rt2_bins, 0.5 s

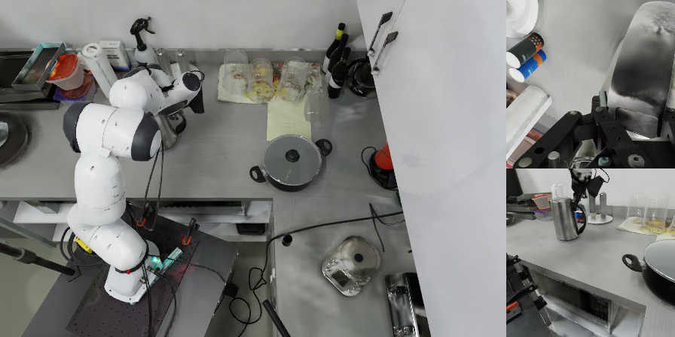R 584 163 184, 10 52 -85, -81 -45 -38, 38. Camera -99 -479 1332, 43 16 -89, 35 -94 0

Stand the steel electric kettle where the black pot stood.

0 128 128 128 129 128 128 255
